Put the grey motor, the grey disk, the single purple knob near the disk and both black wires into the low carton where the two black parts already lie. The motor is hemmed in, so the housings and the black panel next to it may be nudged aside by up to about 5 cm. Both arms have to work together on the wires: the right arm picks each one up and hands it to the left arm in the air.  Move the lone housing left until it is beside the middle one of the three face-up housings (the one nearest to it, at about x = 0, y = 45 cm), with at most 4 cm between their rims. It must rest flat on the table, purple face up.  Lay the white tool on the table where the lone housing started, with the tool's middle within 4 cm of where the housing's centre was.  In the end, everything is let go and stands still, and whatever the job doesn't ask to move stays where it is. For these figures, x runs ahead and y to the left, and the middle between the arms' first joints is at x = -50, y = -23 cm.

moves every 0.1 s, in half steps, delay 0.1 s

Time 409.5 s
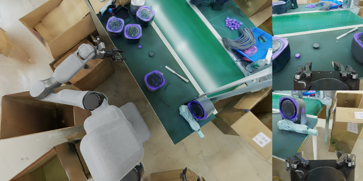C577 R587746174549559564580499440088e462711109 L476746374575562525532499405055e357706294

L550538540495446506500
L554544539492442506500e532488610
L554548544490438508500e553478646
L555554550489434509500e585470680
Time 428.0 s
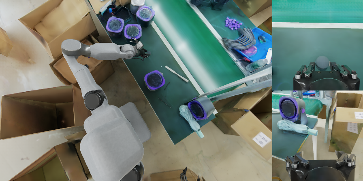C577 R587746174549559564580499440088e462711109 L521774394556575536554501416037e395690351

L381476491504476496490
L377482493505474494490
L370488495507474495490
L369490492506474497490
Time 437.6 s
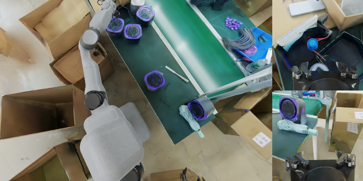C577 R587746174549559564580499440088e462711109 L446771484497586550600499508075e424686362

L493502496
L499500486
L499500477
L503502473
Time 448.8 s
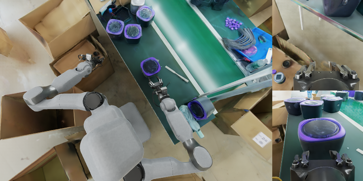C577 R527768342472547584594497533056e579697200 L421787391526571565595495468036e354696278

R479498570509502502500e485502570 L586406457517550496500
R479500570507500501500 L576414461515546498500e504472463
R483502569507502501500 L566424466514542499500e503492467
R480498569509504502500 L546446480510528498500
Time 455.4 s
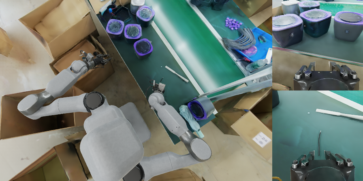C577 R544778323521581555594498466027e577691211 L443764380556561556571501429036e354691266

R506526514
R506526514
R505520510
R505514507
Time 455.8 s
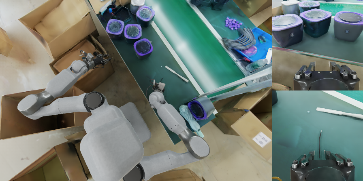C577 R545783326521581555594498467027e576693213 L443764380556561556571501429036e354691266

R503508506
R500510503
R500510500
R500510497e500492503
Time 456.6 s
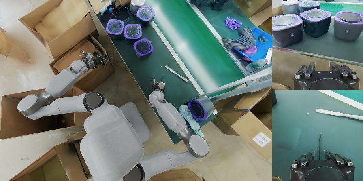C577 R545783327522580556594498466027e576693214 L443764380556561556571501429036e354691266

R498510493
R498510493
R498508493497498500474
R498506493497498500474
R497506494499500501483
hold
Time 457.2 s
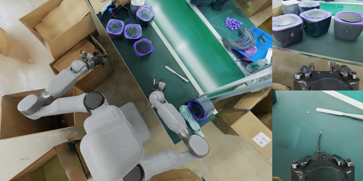C577 R545784327521581555594498467003e576692214 L443764380556561556571501429036e354691266

hold
hold
R499494499 L511498494500508500500
R499484499 L522496488501514501500
R497466500500494500498 L544492475502528504500
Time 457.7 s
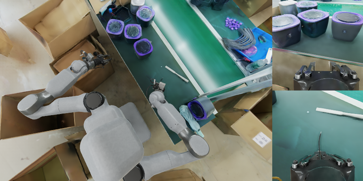C577 R545784326521581555594498467003e576692214 L444763379558561554568501427036e354691268

R499448504501490499498 L568490462500542506500
R495440509501478499498 L584488452500554508500
R485442508503466500498 L594486448500560508500e501500585
R485452508504454498498 L599484445500562508500e506512597
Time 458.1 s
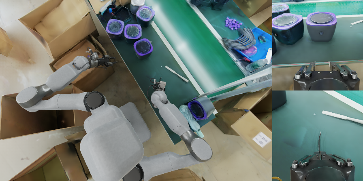C577 R543776326513582556598499479003e577686211 L459761370570564533540503409036e354687279

R480462507503446497498e499432475 L602480447502562507500
R483470504501444499498e492422488 L602482447502562510500
R489468503501442496498 L601484446502562510500
R490472502500444497498 L601484443500564508500e553518643
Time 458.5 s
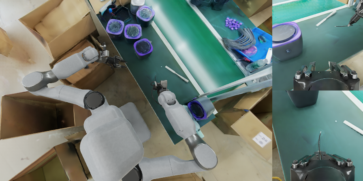C577 R536770326488581557598499521003e576674206 L479758358573568500496504400036e358687302

R486470506501444499498e480438522 L601484446502564507500e570522645
R486470509503444497498e473434535 L605478450503562506500
R489472506503444494498 L604480446502562507500
R490476508503452497498 L593484452500556506500
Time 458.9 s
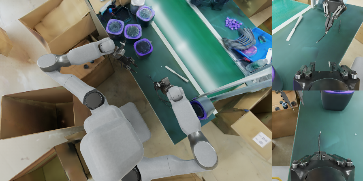C577 R530765325465581547580500560003e573665210 L500755346561573468451503413036e373690331

R493478510501460499498 L582486461500548506500
R498482509501472499498 L557490476502532504500
R502486510503482497498 L540492485501520501500
R505492507503492497498e504514501 L517498496500510500500
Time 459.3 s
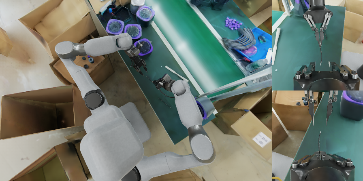C577 R528762325454581536561500579003e570663216 L514752339546575452427500431036e393690350

R503494508e506514497 L507498501
R500494506 L502500504
R500492506
R500492506
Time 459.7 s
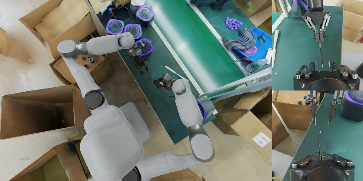C577 R528762326454581535559499580003e571664217 L515752338544575451425500434036e395690351

R502494504
R503496503
R503496503
R500496503
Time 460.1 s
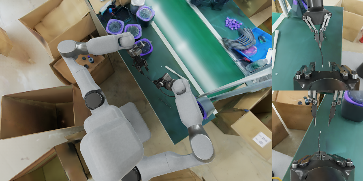C577 R528762326454581536559498580002e571664216 L515752338544575450425500434036e396690352

hold
hold
hold
L504510493500496500500
L511518485501494501500
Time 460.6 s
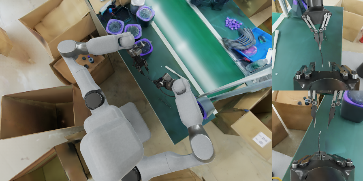C577 R528761326454581536559498580002e571664216 L516752339545575451426501433036e396690352

L512530473499494501500
L516534468499494501500
L509530473
L508518480
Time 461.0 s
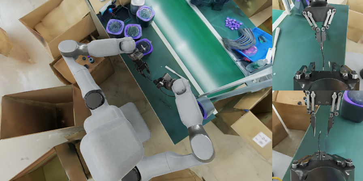C577 R528761326454581536559498580003e571664216 L519758335547575454429501430036e396690352

L502508491
L500502494
hold
hold
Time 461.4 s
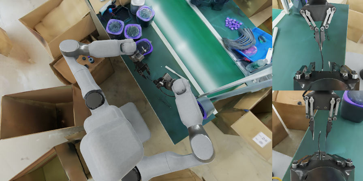C577 R528761326454581536559498580003e571664216 L519759333546575453429501430036e397690353

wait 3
L500500500500500500464
L500500500500500500464
L500500500500500500476
hold
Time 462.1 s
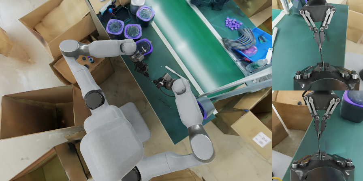C577 R528761326454581536559498580003e571664216 L519759333546575453429500430003e397690353

hold
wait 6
R500502500500500500522
R500502500500500500522
R500500500500500500518
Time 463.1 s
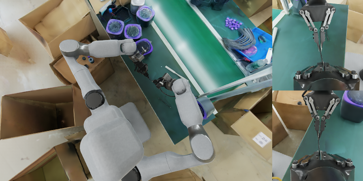C577 R528761326454581536559498580012e571664217 L519759333546575453429500430003e397690353

R500500500500500500505
hold
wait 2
R505492494 L492494506
R514486488 L484488515
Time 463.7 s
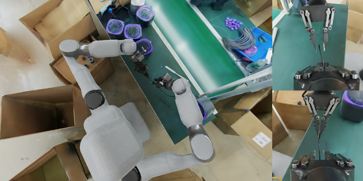C577 R528761326454581536559498580023e571664216 L519759333546575453429500430003e396690352

R531482469499500499500 L463484534500488497498
R545484451497502497500 L444482549501476496498
R560498428497502494500e519502426 L420490557500460494498
R568512411497502494500e520508416 L411496559500450492498
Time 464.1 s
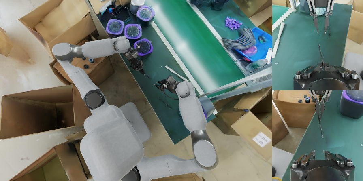C577 R535758319456582535560498580023e572661209 L510757341553574459438502422003e385689343

R568524402494502497500 L397508560498442493498
R568532399494502495500 L395512556498438493498e397512349
R572532401495502493500 L395514553498438493498e414518342
R570532396494502495500 L398512553498438490498
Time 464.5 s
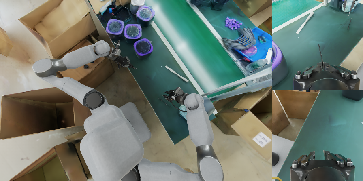C577 R550763299459585533560498580023e575662192 L489758354569571486476504403003e364690317

R562536408494502495500 L398512556500438492498
R554540420494502495500 L398514556500436492498
R531542445e504524463 L399512554499436489498
R518540465497502497500e506526476 L398512556498438490498
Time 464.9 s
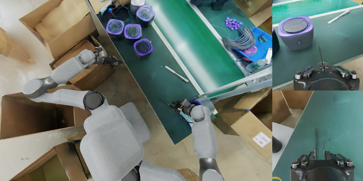C577 R562771282464588530561498579023e575663180 L468760366572566520523505403003e355693287

R501532487 L398516556500438492498e501514401
R494522500 L399516557500440492498e506514416
R496514502 L399532546498446493498
R499506499 L399540546497448494498
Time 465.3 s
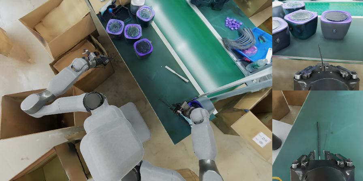C577 R563776279464589530562498579023e576667178 L447764378560562550562502422003e355697268

R500502497 L397558541494454497498
L398566540496460499498e504514490
L396574537494460500498e501510501
L393580535493460502498
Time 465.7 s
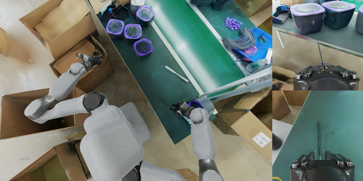C577 R563777279464589530562499579023e576667178 L426775387542563566584499446003e356704261

L398576537493462499498
L396576537493462499498
L394576539493460502498e507540520
L396576537494460500498e507542525
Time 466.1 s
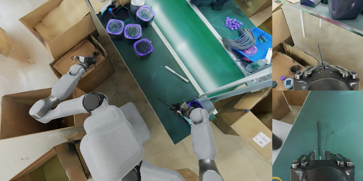C577 R563777279464589530562499579023e576667178 L405790394522566572596498472003e358711262

L400576538494462500498
L396578537494462500498
L398576540494462500498
L397576539494460500498
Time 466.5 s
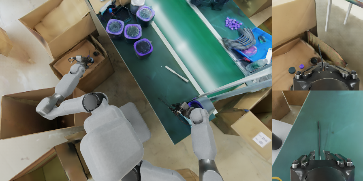C577 R563777279464589530562499579023e576667178 L384805402501569572600498500003e360721268

L400576538494462500498
L401578537494462500498
L407586534494466500498
L418594531496468499498
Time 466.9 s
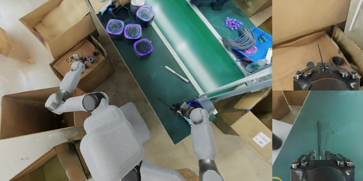C577 R563777279464589530562499579023e576667178 L363821409482572567596499527003e365734277

L425606523496472499498
L433614520496476499498
L438614517496478499498
L443612515497480500498
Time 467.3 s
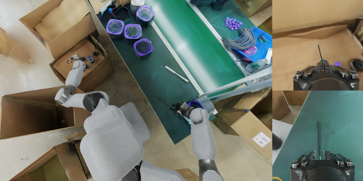C577 R563777279464589530562499579023e576667178 L349841414470574561590499544003e373744290

L455594511497484500498
L466582504496488499498
L480556504497494500498
L492538500
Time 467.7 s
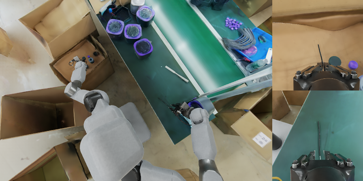C577 R563777279464589530562499579023e576667178 L342859417465575556585500553003e383752302

L497522500
L499512501
L500504503
hold
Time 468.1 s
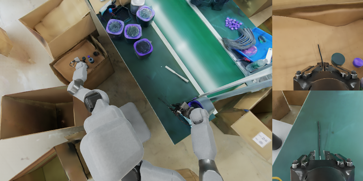C577 R563777279464589530562499579023e576667178 L341863416465575555584500554003e387753306

L502498504501500501516
L502498504501500501516
L501500501500500500513
hold
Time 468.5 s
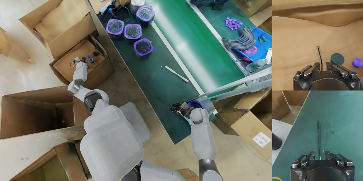C577 R563777279464589530562499579023e576667178 L341863417464575556584500554016e387753306

hold
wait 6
R493510507500502500500
R487520515501504501500
R477528517500504503500
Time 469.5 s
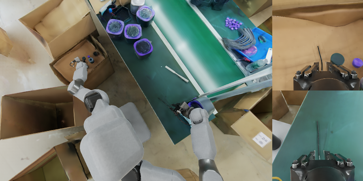C577 R563778280465589530563498578023e576667179 L341863417464575556584500554017e387753306

R478528518500504500500
R482520514
R488514508
R495510506
